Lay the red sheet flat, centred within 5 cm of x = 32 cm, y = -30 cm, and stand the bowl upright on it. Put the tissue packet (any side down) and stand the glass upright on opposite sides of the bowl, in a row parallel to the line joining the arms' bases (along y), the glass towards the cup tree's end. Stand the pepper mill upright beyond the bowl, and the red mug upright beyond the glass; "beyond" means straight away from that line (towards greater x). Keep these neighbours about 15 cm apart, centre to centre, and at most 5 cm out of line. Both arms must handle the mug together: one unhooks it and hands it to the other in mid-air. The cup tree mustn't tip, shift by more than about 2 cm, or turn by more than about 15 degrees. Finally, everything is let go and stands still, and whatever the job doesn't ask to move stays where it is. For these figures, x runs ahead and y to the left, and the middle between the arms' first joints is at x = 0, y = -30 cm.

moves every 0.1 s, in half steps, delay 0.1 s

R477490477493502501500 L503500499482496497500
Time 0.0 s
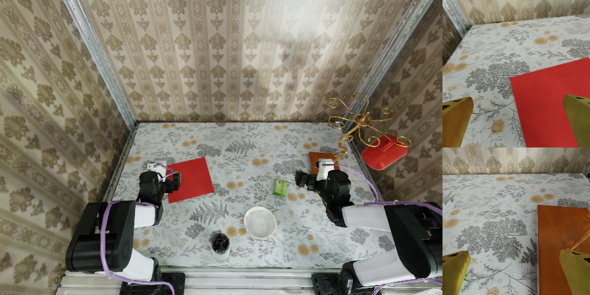C551 R595681365498545589600501501093 L442683366494544590600507504093

R453478456488504504500 L505502498466492492500
R423474435475510507500 L504492502453488489493
R417482424463520511500 L504480502447484486492
R430508434442532508493 L500492489433482485480
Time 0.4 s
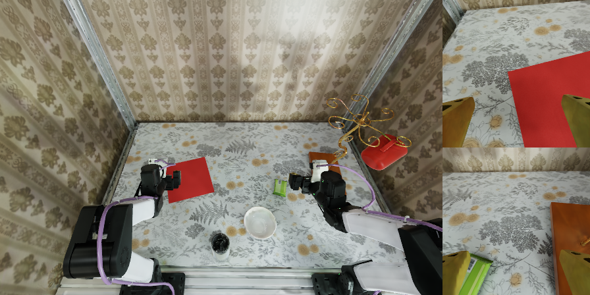C551 R581676357493551586600505506093 L443681369493558581600504505086

R448516448432540506493 L498506473422480485484
R460518455424546501490 L498516462412478483475
R464532450415546495493 L500532452403476483482
R474538448417542491500 L501540442395476482478
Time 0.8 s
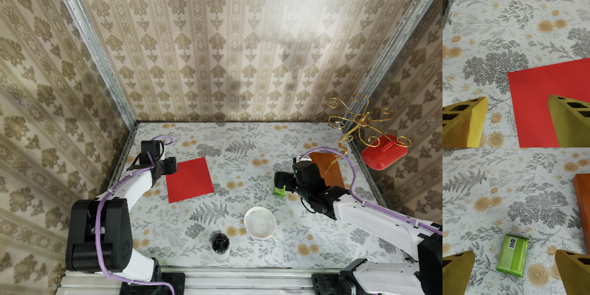C551 R566675355498575566599511491081 L443676373493580559599499513054

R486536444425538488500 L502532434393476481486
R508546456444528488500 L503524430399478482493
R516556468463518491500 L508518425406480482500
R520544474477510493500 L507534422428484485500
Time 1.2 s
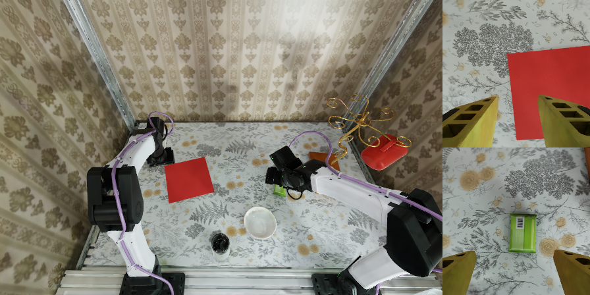C551 R563681351508590543597503476081 L443679374495597522598501521040

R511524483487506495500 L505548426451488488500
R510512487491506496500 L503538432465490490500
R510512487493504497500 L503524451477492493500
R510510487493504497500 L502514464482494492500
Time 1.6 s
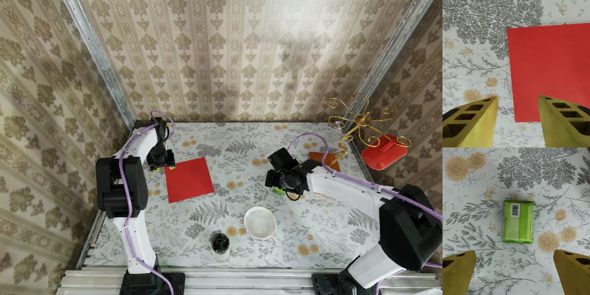C551 R563683351509591541597502475081 L443683369497600507597502524040

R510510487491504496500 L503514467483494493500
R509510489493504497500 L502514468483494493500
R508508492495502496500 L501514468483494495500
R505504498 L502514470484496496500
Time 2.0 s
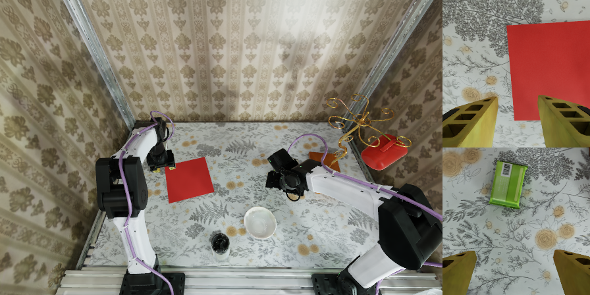C551 R564684349510592538597500474080 L444684367498600504597501526040

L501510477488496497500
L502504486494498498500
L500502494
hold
